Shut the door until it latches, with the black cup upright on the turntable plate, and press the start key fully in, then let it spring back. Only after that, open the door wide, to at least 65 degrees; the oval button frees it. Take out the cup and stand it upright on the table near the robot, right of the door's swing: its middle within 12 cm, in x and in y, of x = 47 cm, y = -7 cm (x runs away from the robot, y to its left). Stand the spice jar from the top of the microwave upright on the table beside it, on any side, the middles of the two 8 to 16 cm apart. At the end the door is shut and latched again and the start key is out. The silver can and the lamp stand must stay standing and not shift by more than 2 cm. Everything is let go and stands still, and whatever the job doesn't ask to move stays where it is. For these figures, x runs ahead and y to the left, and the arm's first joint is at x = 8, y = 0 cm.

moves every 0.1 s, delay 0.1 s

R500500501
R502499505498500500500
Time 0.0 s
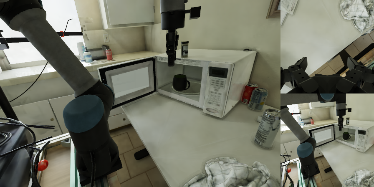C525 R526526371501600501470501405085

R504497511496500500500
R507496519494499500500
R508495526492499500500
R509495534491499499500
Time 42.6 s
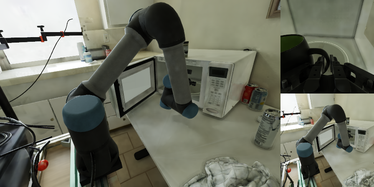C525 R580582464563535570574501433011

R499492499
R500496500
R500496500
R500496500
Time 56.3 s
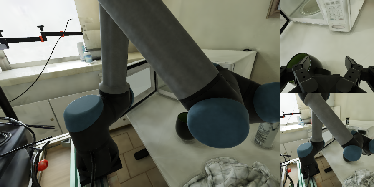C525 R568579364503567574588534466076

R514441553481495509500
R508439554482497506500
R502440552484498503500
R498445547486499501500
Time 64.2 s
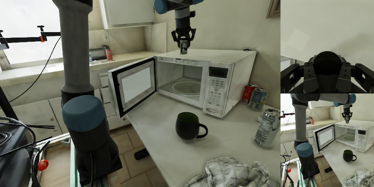C525 R564521458517595525581500442041

R473512421500503500490
R467517419500503500490
R466520431500503500490
R475516455
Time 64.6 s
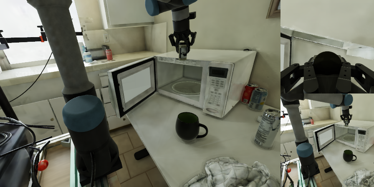C525 R554526431518595524579500439041

R488508480
R498503495
hold
hold
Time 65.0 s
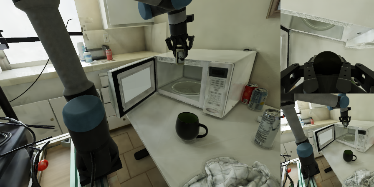C525 R549529423519595524579500438041

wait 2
R504506499500501500490
R514520494500502500490
R528540487500504500490
R539561477500505501490
R544576468500506501490
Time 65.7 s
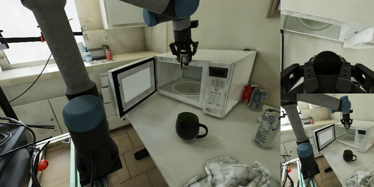C525 R556538420520595524577500436041

R542586460500507501490
R536590453500507500490
R527589449500507500490
R517584449500507500490
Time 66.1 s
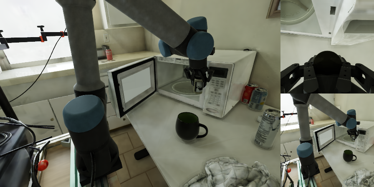C525 R570568405522595522571501429041

R508574453500507500490
R501561459500506500490
R498545468500504501490
R497528480
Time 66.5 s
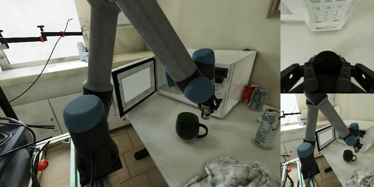C525 R573594388524595520565500424041

R498513491
R498504498
hold
hold
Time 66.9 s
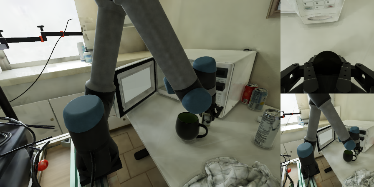C525 R573599384523595520564501423041

hold
R499507500
R500513500
R500512500
R500506500
R499503500
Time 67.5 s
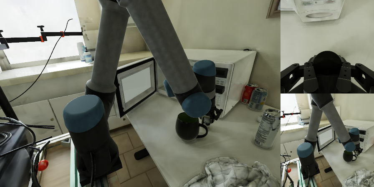C525 R573602384523595520564501423041

R500503500
R500504500
R500502500
hold
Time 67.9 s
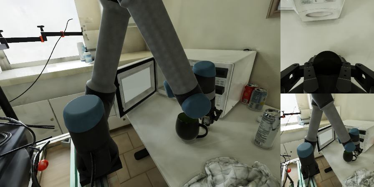C525 R573603384523595520564501423041

R500500500500501500535
R500500500500501500535
R500500500500500500535
R499500501500500500526
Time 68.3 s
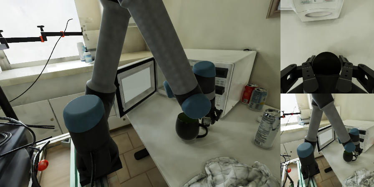C525 R573603384523595520564501423056

R498495499500500500514
R497489498
R496484497
R496483497
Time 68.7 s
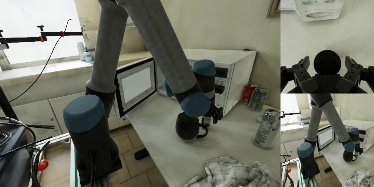C525 R572601384523595520564501423076

R496484496
R497487497
R497487497
R497486497
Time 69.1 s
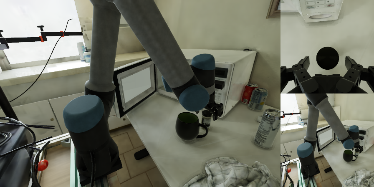C525 R571595383523595520564501423076

R496484496
R496484496
R496483496
R497486497
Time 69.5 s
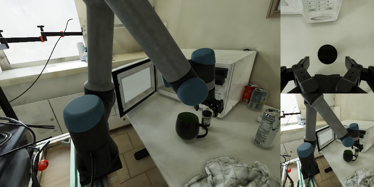C525 R570590382523595520564501423076

R498492498
R499497499
hold
hold
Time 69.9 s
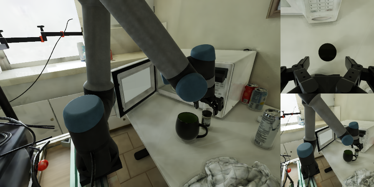C525 R569587381523595520564501423076

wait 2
R500498505
R500492520500500501500
R498483541499499502500
R493472563499498503500
R484463581499498504500
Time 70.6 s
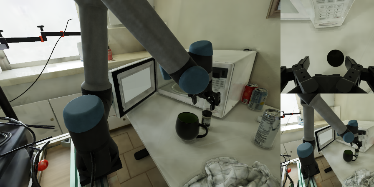C525 R568584391521596520564502423076

R473454596499498504500
R459447604498497504500
R443440607497497503500
R429436603497497502500
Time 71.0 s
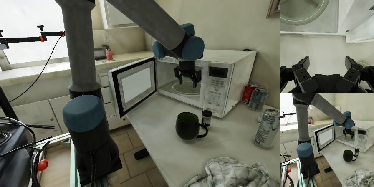C525 R557567425515597519566504425076

R418434594498498501500
R412436580498498500500
R412441565
R420449548499498499500
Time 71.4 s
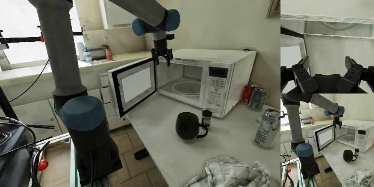C525 R527544458513598516568503427076

R437460533
R460474519
R482488508
R496496502
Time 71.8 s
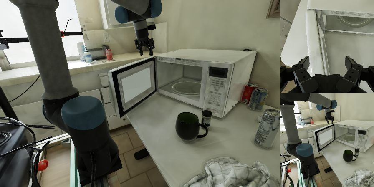C525 R506531470513598515570502428076

hold
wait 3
R481497508
R440493521499499499500
R403490530499498499500
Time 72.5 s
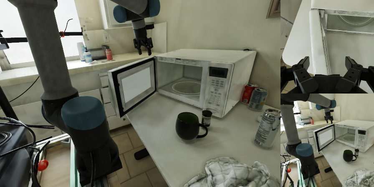C525 R502530472513598516570502428076

R408491524
R450496511
R487500503
hold
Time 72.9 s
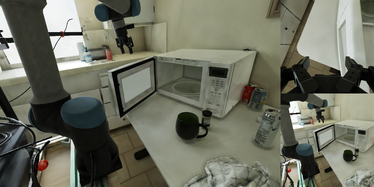C525 R475527479514598515571501429076

hold
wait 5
R502505499500499500460
R503511497500499500460
R504515496500500500460
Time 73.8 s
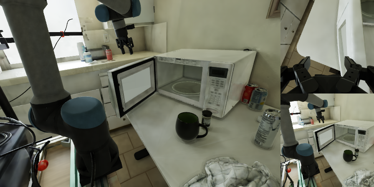C525 R476528479514598515571501430065

R504515496500500500460
R505515496500500500460
R505516495500500500470
R505517495500500500484
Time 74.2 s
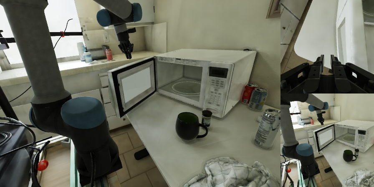C525 R478533478514598515571501430009

R503514496
R506509494
R509507492
R512506490499500501500
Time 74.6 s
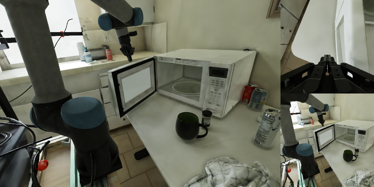C525 R480538476514598515571500430001

R512506490
R512505489
R512505489
R511504489
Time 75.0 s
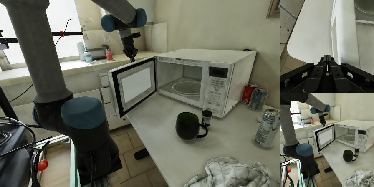C525 R484540472513598514571500430001

R509503491
R509502490500501500499
R510501489
R511500488
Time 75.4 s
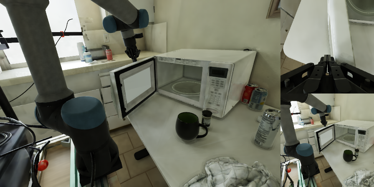C525 R488541469514598514571500429001

R512499488500501500499
R512499488
R511499487
R511500487500501501499
